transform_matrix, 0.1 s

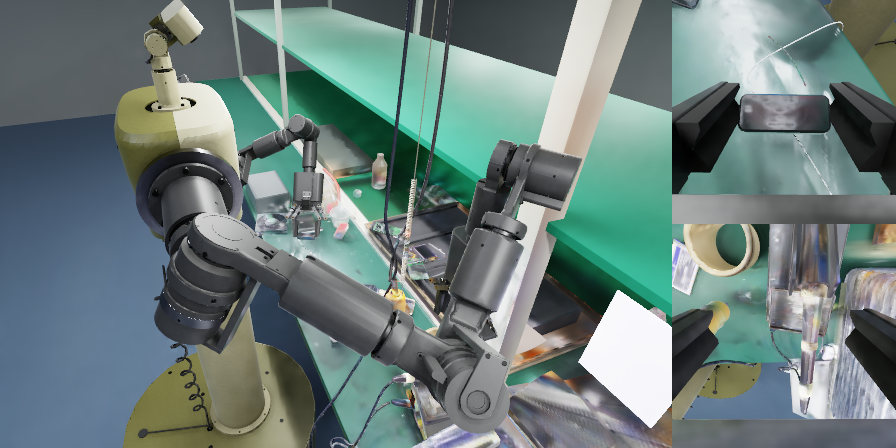R 394 -423 251, -2 0 -100, -3 -100 0, 78. L 310 199 72, -28 -57 -77, -90 44 -1, 57. Camera 6 -803 828, 31 76 -56, 93 -38 0
right matrix: 0.999 -0.031 -0.024 0.394 -0.031 -1.000 0.004 -0.423 -0.024 -0.004 -1.000 0.251; gripper: 0.078
left matrix: -0.347 -0.896 -0.276 0.310 -0.691 0.443 -0.571 0.199 0.634 -0.008 -0.773 0.072; gripper: 0.057

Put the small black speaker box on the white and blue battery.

left matrix: -0.260 -0.944 -0.204 0.322 -0.711 0.330 -0.620 0.139 0.653 -0.017 -0.757 0.074; gripper: 0.054
